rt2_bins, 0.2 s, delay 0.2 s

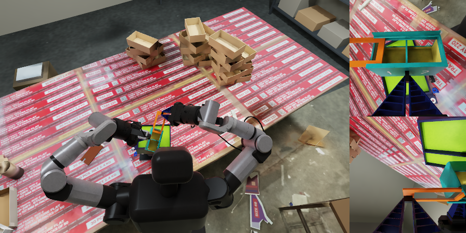R 399 7 349, 48 67 -57, -87 33 -36, 16. L 300 107 280, 15 -54 -83, -88 31 -36, 7. Camera -200 -37 1220, 55 -1 -83, -6 -100 -3

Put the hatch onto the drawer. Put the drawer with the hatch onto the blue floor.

0 116 133 122 128 128 128 255 128 128 128 128 128 128 255
